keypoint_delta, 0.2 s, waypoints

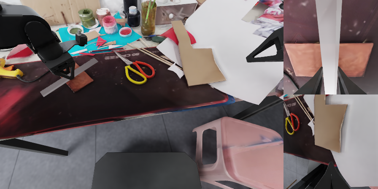R 282 228 243, -45 85 26, 89 40 23, 0. L -248 334 277, 0 100 0, 70 0 -71, 26. Base. Camera 364, 0 86 51, 100 0 0

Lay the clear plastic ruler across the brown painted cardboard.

R479510518502500504502500504 L499500500510500490492500508 B500500499
